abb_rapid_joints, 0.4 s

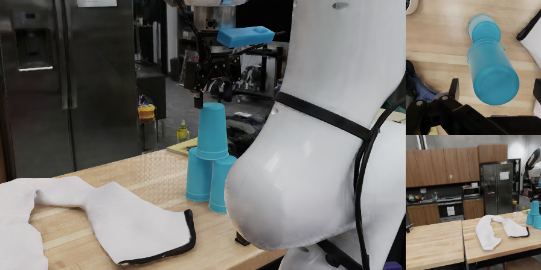R joints -12 -2 -20 -119 0 119 -32, 285 463 233, 1 0 -100, -100 0 -1, 88. Camera -419 -231 488, 66 68 -31, 72 -69 0
MoveAbsJ [-11.8,-2.3,-19.9,-119.2,0.2,118.7,-32.0], vmax, fine, tool0;
g_MoveTo 88.1;

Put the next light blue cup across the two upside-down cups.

MoveAbsJ [-13.7,-16.6,-19.8,-122.5,-5.1,108.0,-31.8], vmax, fine, tool0;
g_MoveTo 88.2;
